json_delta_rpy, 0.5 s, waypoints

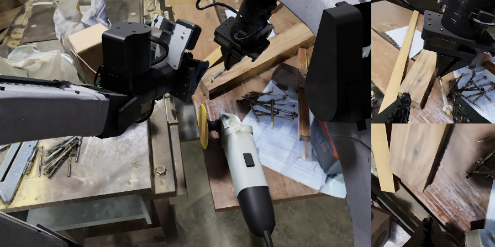R 467 -11 117, 13 26 -96, -50 -82 -29, 4. L 388 55 185, 80 -51 -31, -55 -84 -2, 40. Camera -83 0 567, 63 12 -77, 11 -99 -6

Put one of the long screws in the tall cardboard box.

{"right": {"position": {"x": 3.3, "y": 1.3, "z": 34.9}, "rotation": {"roll": 3.4, "pitch": -1.6, "yaw": -8.1}, "grip": 0.00}, "left": {"position": {"x": 14.5, "y": -17.7, "z": -20.5}, "rotation": {"roll": -0.5, "pitch": 2.0, "yaw": -1.0}}}
